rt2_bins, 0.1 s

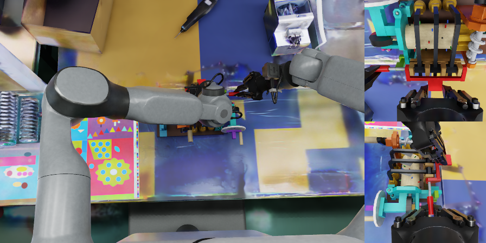R 508 -171 116, 9 48 -87, 99 0 10, 12. L 543 -56 128, 55 1 -84, -2 100 0, 30. Camera 136 23 1135, 26 -1 -96, -3 -100 0

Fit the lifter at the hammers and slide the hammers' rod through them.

0 128 129 129 128 128 128 255 128 128 128 128 128 128 255
